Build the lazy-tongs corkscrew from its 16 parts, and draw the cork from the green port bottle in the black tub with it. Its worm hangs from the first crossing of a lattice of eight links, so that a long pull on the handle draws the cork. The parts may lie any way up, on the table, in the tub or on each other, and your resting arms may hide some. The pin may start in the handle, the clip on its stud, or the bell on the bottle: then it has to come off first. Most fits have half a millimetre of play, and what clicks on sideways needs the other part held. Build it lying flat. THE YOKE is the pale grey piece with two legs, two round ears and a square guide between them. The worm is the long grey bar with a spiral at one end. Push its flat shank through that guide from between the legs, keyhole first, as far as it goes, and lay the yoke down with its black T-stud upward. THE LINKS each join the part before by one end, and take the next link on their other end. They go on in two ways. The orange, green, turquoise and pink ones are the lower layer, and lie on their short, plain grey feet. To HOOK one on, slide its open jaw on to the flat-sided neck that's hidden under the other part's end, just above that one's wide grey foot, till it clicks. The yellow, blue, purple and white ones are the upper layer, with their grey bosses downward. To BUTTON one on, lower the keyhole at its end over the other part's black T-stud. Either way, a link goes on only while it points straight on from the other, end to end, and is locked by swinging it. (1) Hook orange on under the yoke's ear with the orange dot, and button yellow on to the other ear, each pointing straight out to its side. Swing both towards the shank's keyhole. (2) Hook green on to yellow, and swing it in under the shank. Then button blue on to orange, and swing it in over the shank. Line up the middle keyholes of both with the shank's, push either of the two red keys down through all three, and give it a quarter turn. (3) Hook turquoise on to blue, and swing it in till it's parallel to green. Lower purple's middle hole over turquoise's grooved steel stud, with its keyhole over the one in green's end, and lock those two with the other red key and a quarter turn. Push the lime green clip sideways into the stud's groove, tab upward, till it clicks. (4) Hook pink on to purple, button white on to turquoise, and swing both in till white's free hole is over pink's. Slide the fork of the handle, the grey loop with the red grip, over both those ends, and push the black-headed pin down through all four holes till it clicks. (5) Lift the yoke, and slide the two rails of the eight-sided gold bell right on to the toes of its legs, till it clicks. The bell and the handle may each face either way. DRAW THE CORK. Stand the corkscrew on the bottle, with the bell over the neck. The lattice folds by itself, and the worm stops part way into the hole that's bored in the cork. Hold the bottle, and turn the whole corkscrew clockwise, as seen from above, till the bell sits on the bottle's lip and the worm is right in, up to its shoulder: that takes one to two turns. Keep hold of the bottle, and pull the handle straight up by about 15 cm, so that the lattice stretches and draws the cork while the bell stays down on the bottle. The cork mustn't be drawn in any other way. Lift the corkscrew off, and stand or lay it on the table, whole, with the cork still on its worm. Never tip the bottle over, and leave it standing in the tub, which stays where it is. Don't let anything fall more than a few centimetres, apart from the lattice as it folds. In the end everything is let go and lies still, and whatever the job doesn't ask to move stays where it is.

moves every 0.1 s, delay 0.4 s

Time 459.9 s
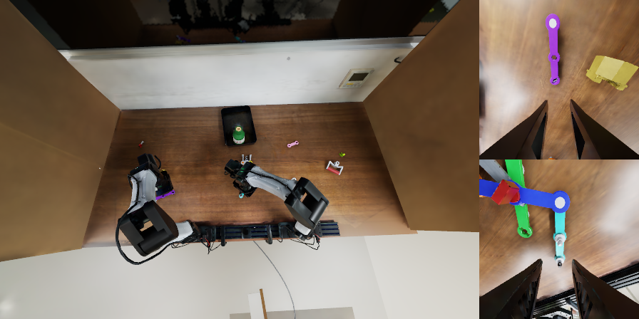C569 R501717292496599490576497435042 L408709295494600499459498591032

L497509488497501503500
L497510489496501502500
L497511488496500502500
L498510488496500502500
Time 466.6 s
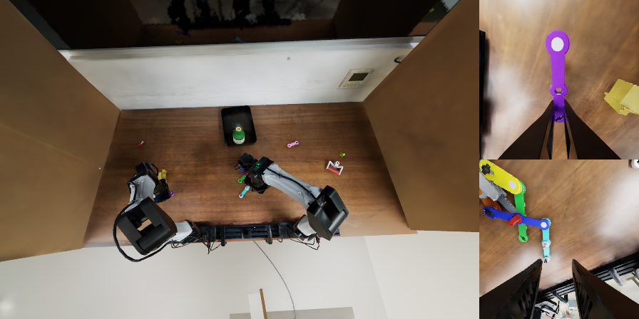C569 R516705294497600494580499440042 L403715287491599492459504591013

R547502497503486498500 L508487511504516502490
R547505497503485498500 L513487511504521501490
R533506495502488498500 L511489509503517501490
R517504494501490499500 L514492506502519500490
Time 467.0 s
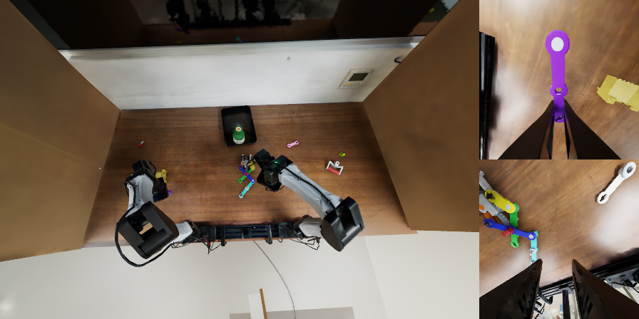C569 R530702296498600498585501448042 L403711287490599493462503592013

R506503494501493500500 L518495505501522499490
R503503494500496500500 L522495504501526499490
R503503494 L523496503500527498490
R503503495 L523496503500527498490
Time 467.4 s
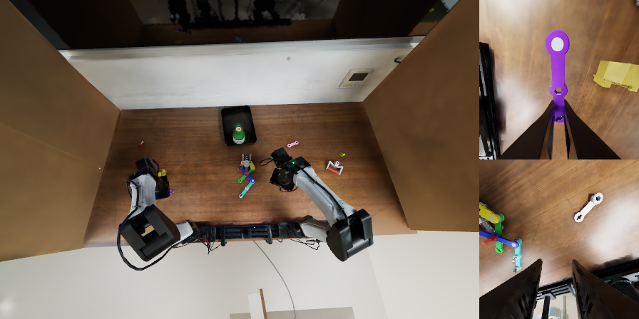C569 R543702296500600500590500456042 L406709289489599496478502597013

R502502496 L523496503500528498490
L524496503500528498490
L524496503500528498490
L524497503501528498490
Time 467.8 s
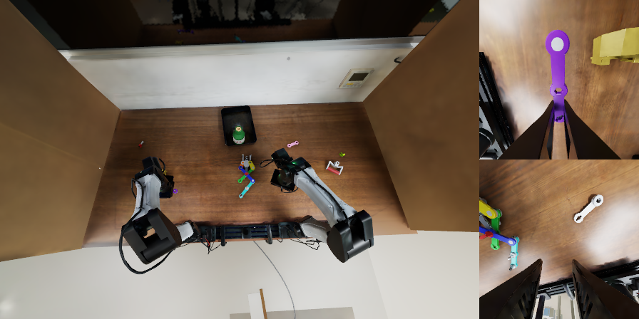C569 R543702295500600500592500460042 L411708290488599497502503600013

L524497502501528497490
L525497502500528497490
L525497503500528497490
L525497503500528498490
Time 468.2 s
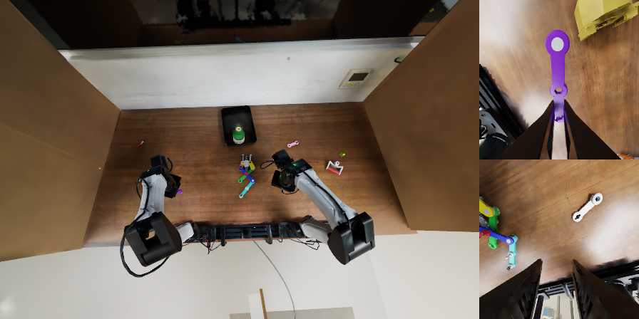C569 R544703294500600500592500460043 L417708291489599498529506595013

L524497502500527498490
L524496502500527497490
L524497501500527497490
L524497502501527497490
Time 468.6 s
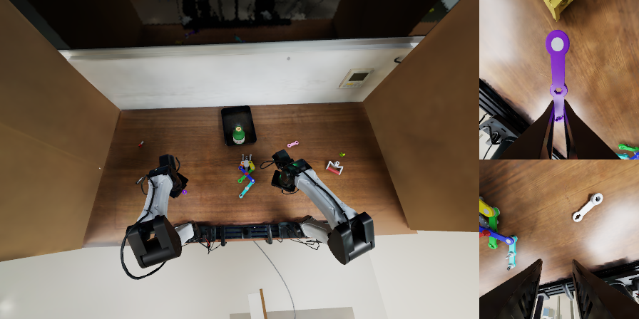C569 R544703294500600500592500460043 L424709292489599499555507583013

L524497501501528497490
L524497501500528497490
L525497501500528497490
L525497502500528497490
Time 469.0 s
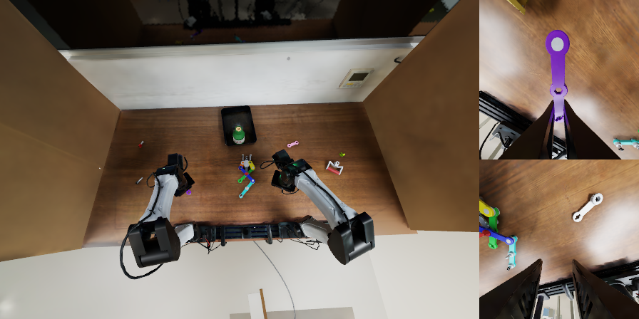C569 R544703294500600500592500460043 L430709293490600499575508565013

L524497502500527497490
L524497502500527497490
L524497502500527497490
L525497502500527497490
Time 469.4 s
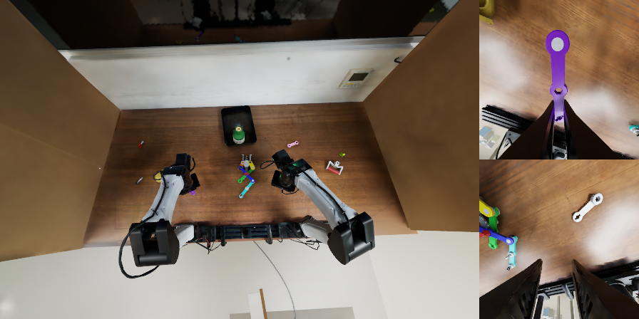C569 R544703294500600500592500460043 L436709294491600500591508541013

L525497503499528497490
L525497503499528497490
L525496505499528497490
L525494506500527497490
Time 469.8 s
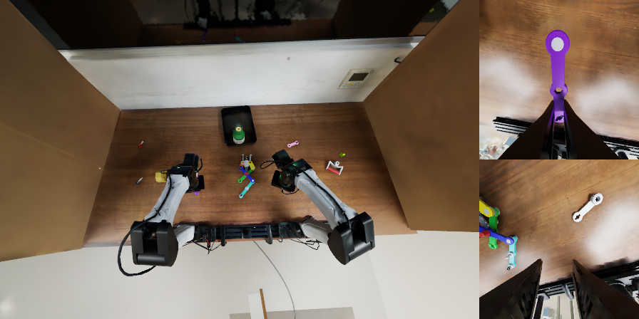C569 R544703294500600500592500460043 L443709294491600501599508515013

L525493508501527496490
L526492510502527496490
L527492510501528496490
L527492510501528496490
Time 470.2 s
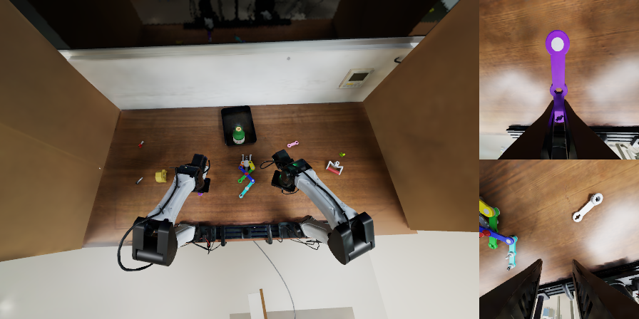C569 R544703294500600500592500460043 L449710293491600500599509487013

L527492510501528496490
L527492509501528495490
L528492509501528495490
L529492509501528495490
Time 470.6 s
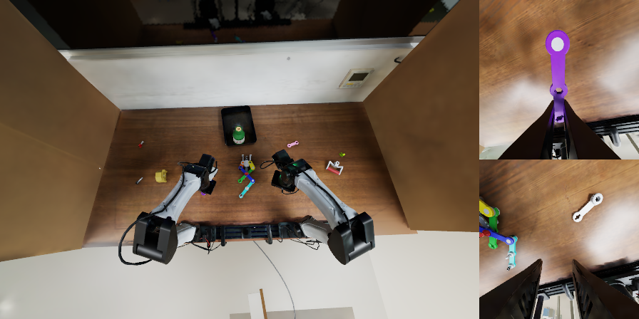C569 R544703294500600500592500460043 L454710294492600500591508460013

L530493510501528495490
L529493510501528495490
L529492509501528495490
L530492509501528495490
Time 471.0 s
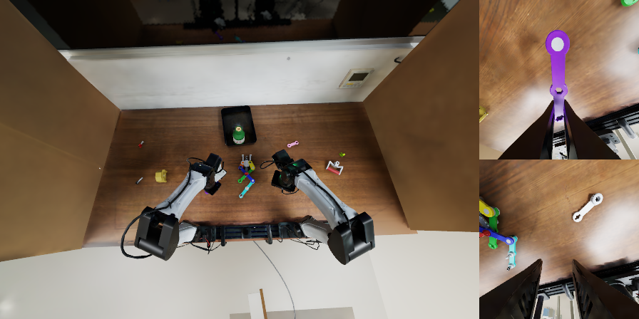C569 R544703294500600500592500460043 L460710295492600500577506437013

L531492510501528494490
L531492509501528494490
L531492508501528494490
L531492508501529494490
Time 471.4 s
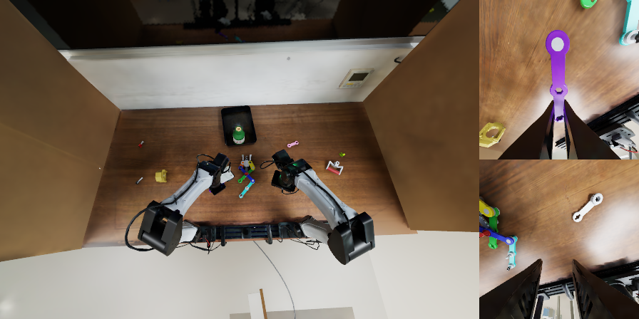C569 R544703294500600500592500460043 L466710296492600499557504418013

L531493508501529494490
L531493508501529494490
L532492508501528494490
L533492508501528494490
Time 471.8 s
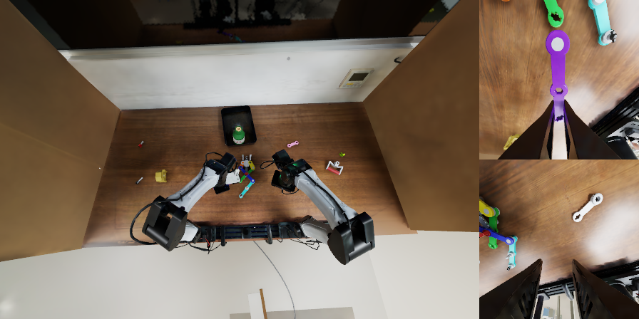C569 R544703294500600500592500460043 L473710297493600499532502405013

L533492507500528494490
L532493506500529494490
L531493505500529495490
L531492505499529495490
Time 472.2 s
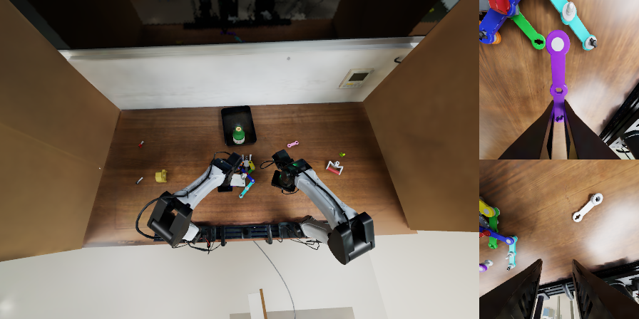C569 R544703294500600500592500460043 L479710298493600500505500400013

L532492505499529495490
L531492504499529494490
L530493502499529495490
L530493502498529495490
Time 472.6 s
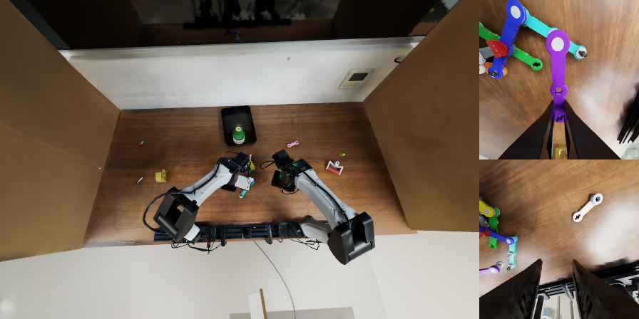C569 R544703294500600500592500460043 L486710299494600501478499403013

L531494502498529495490
L529500501498527495490
L526504500498524495490
L523505499498519495490
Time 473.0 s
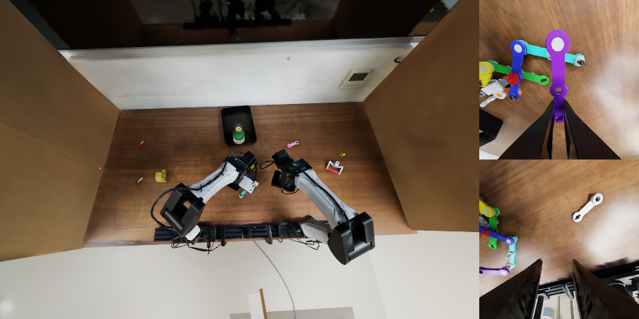C569 R544703294500600500592500460043 L492710301495600501452499413013

L520504501499513494490
L518502502500508494490
L516502501500505494490
L514504499499503495490
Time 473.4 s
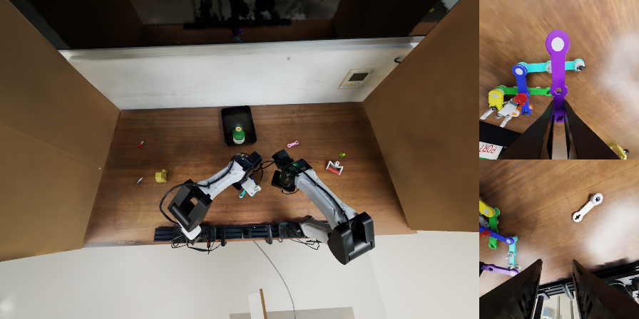C569 R544703294500600500592500460043 L497713301494600499432495427013

L512506497499503495490
L510507496498502496490
L508507494497502497490
L507506492497502497490
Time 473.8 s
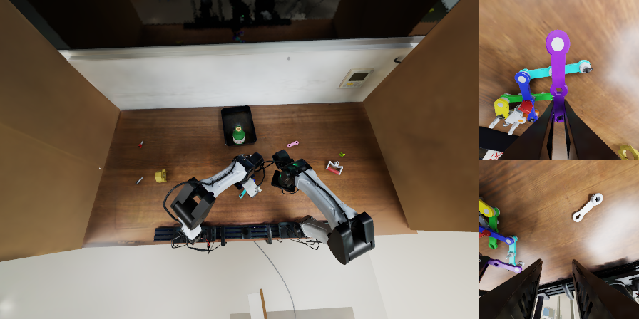C569 R544703294500600500592500460043 L499715302496600501426497432013

L507504492497502497490
L507502492497502497490
L507501493497502497490
L507501493497502497490
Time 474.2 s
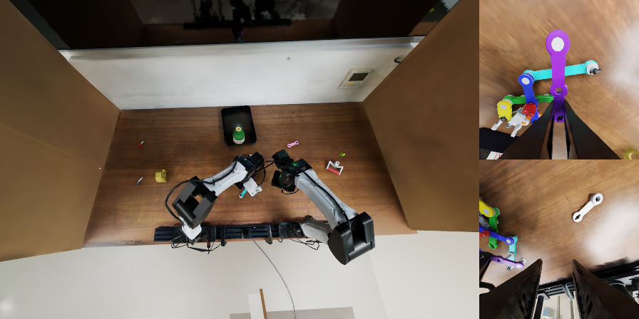C569 R544703294500600500592500460043 L500717303497600502426499433013

L507501493497501497490
L506501493498501497490
L504501495
L502500497
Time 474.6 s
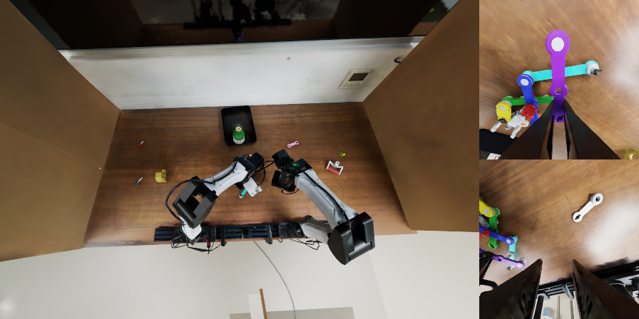C569 R544703294500600500592500460043 L500717303497600502426499433013

hold
hold
hold
L500498501
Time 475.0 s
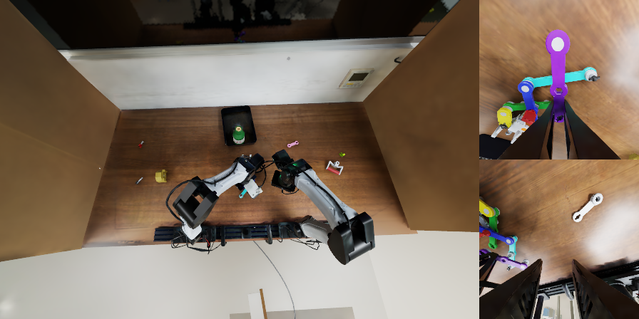C569 R544703294500600500592500460043 L502718301499600499425499434013

hold
hold
hold
hold
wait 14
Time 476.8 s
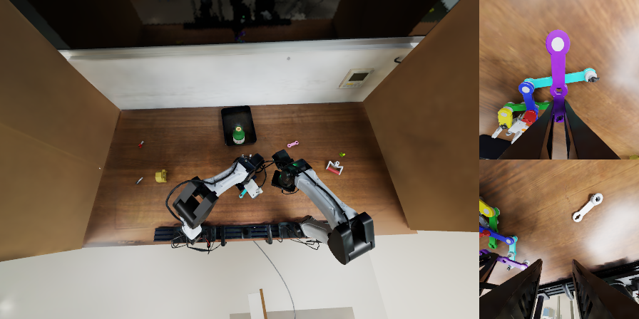C569 R544703294500600500592500460043 L502717301500600499425499434013

L500502501
L500503501
L499504501
L499505500
L499505500
L499505500
L499506500
L498507500
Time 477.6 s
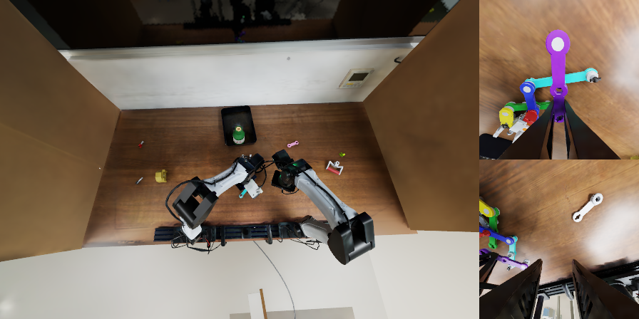C569 R544703294500600500592500460043 L502718301500600500425500434013

L498507500
L498506499
L498505500
L498505500
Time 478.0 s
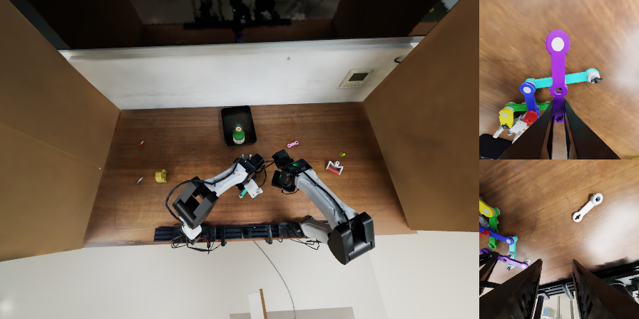C569 R544703294500600500592500460043 L503718301501600501425501434013

L498505500
L498505500
L499505499
L499505499
L499505499
L499504499
L499502500
hold
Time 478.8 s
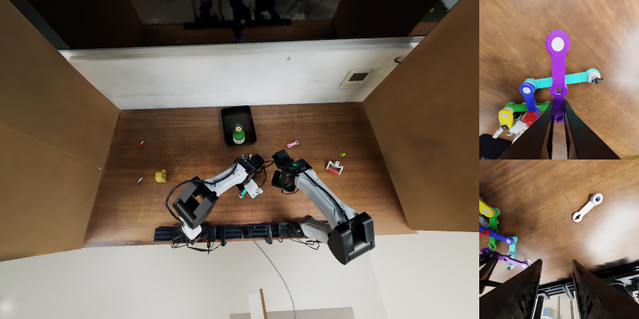C569 R544703294500600500592500460043 L502718301501600501425501434013

L500502500
L500503500
L500504499
L500504499
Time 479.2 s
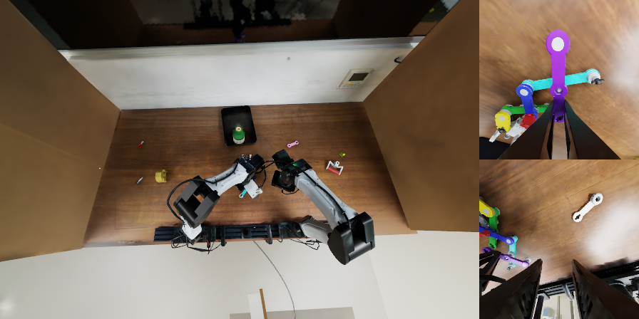C569 R544703294500600500592500460043 L502719301500600500425500434013

L500504500
L500504500
L500504500
L499505499
L499503499
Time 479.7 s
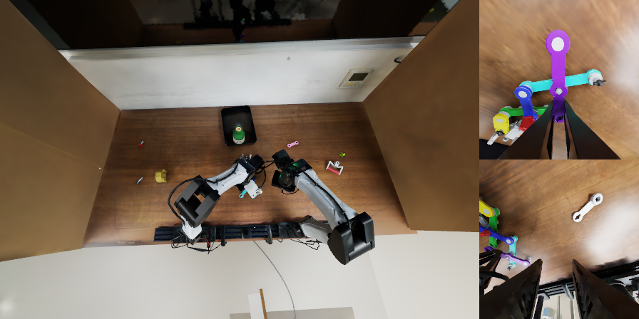C569 R544703294500600500592500460043 L502721301500600500425500434013

hold
hold
hold
hold
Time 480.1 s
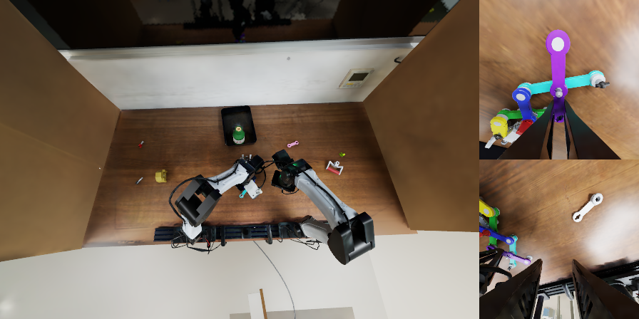C569 R544703294500600500592500460043 L502722301500600500425500434013

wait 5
L499501500501500500490
L498500501
L497500502503500500490
L496499503503500501490
L495499503503500501490
L495498504503500501490
L496498503503500501490
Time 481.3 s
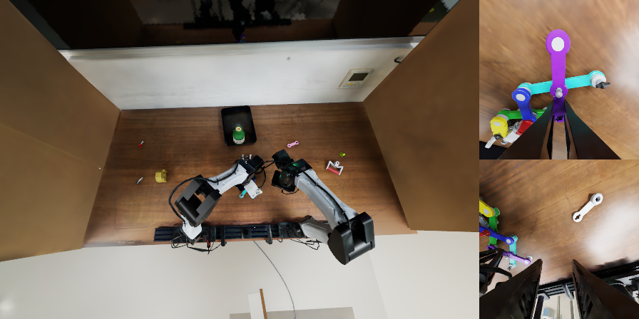C569 R544703294500600500592500460043 L502722301501600501425501434013

L496498503503500501490
L496498503
L496498503
L496498503
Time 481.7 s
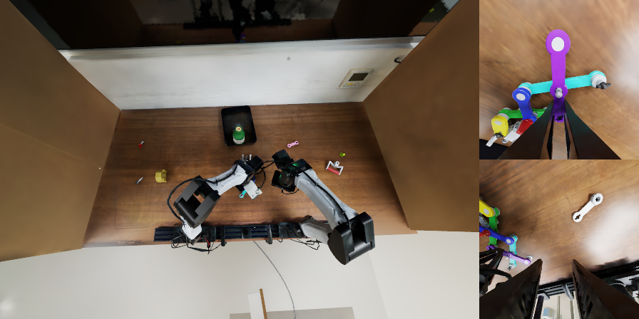C569 R544703294500600500592500460043 L502722301502600502425502434013

L496498503
L496498503
L496498503
L496499503
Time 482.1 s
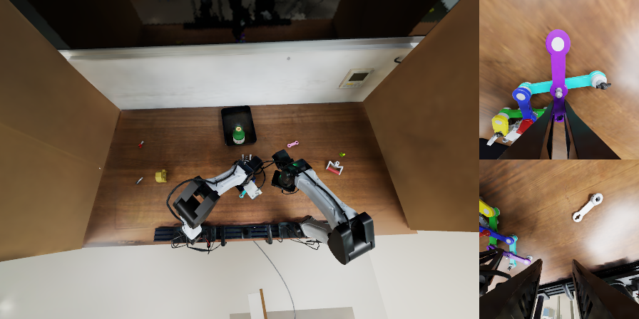C569 R544703294500600500592500460043 L502722301502600502425503434013

L497498503
L497498503
L497499503
L497499502
L497499502
L498499502
L498499502
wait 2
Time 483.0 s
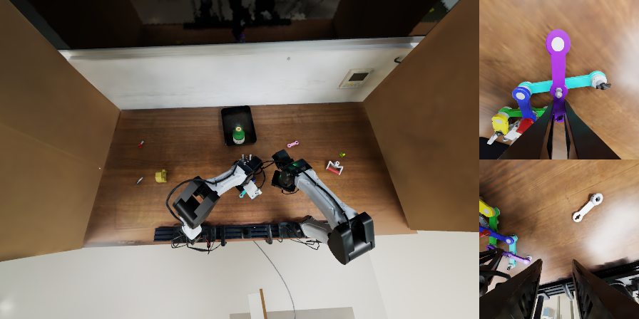C569 R544703294500600500592500460043 L502722301502600503425504434013

hold
hold
hold
hold
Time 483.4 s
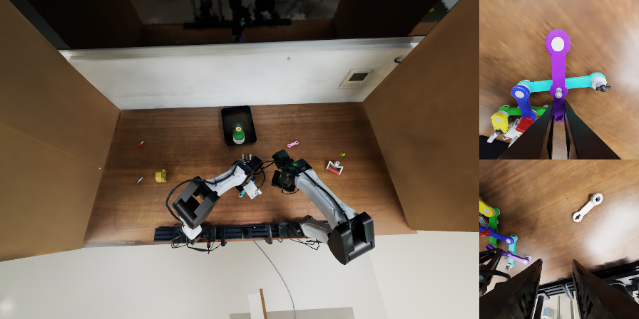C569 R544703294500600500592500460043 L502722302501600504425504434013

L500500501
L500500502
L499500502
L499500502
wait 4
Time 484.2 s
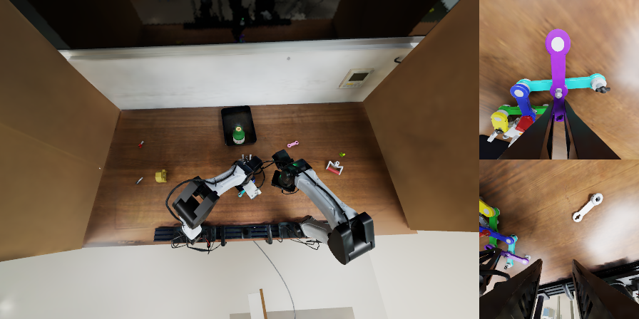C569 R544703294500600500592500460043 L501722302501600505424503435013

hold
L502500500499500500530
L502500499499500500530
L504500499499500499521
L507500497498500497500
L507500497498500497500
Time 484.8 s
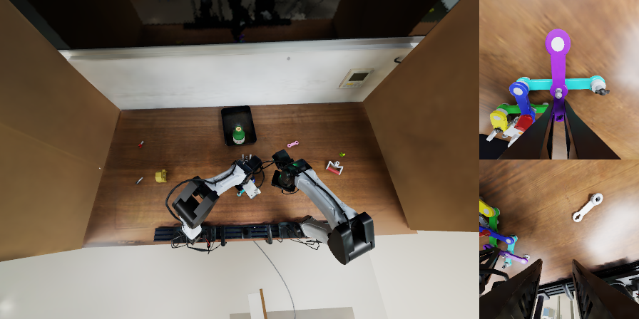C569 R544703294500600500592500460043 L501722303500600505425503434017

L507500496498500497500
L506500497498500497500
L505500497
L504500498
L503500499
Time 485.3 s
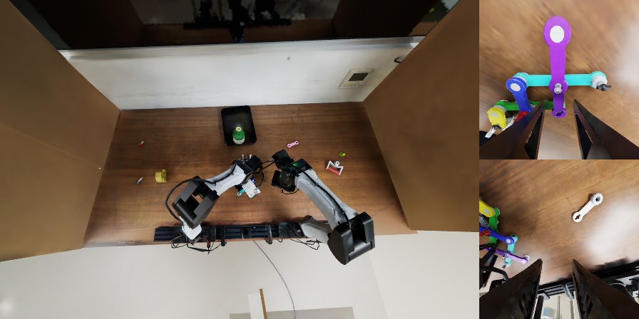C569 R544703294500600500592500460043 L500722304498600507425503434042

hold
hold
hold
L500497501
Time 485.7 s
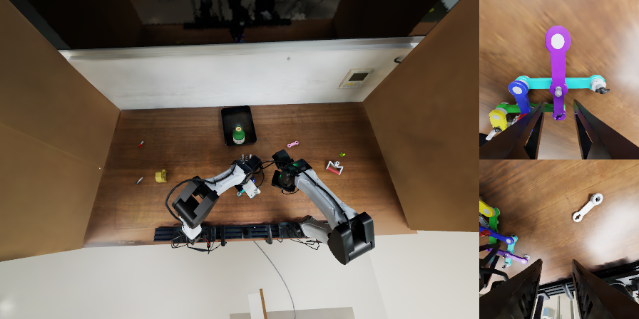C569 R544703294500600500592500460043 L500722303500600505425503434042

L501494501
L502490501
L503485501501501500500
L504481502
L505478503503500498500
L506472503503500497500
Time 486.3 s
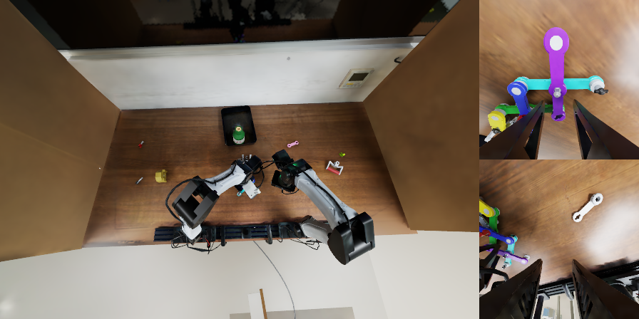C569 R544703294500600500592500460043 L500722302500600504425502434042

L506467503504500497500
L507461505505500496500
L507460505505500495500
L494468509505495493500
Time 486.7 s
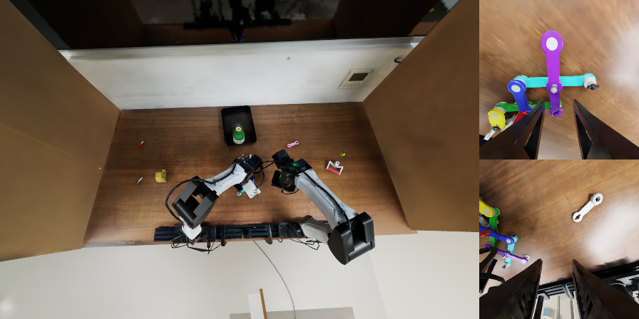C569 R544703294500600500592500460043 L499720301497600501425499434042

L481477512506490491500
L467483513505486490500
L457490511504484490500
L462493507503487491500
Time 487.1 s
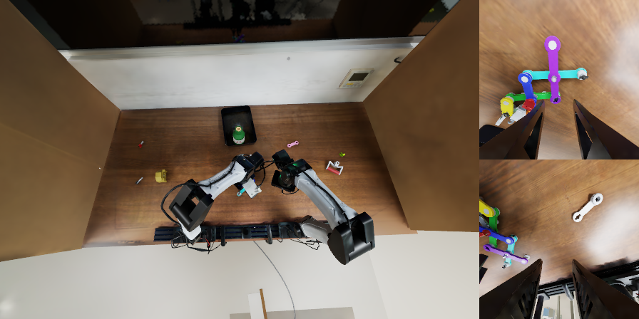C569 R544703294500600500592500460043 L500712301498600502425499434042

L463493506503488491500
L463493506503488490500
L465494506503489491500
L465494506504489491500
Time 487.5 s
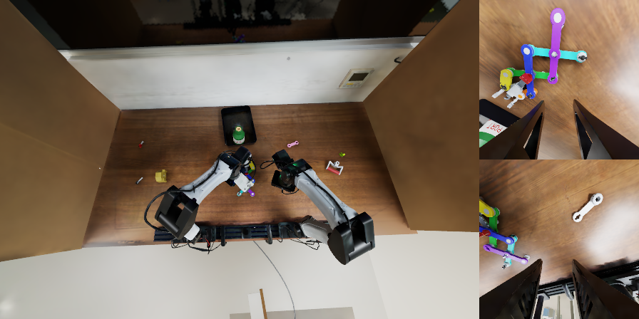C569 R544703294500600500592500460043 L490707306506600506436509424042

L464494506504489490500
L466494505503490491500
L466493505504490491500
L466494506504490490500
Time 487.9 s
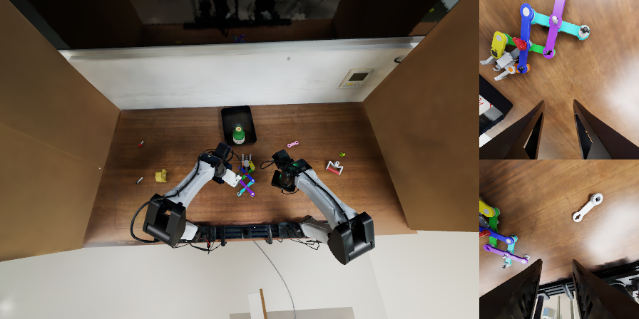C569 R544703294500600500592500460043 L477706310514599510451516414042

L467494505504490491500
L467494506505490490500
L467494506505490490500
L469494505505490491500
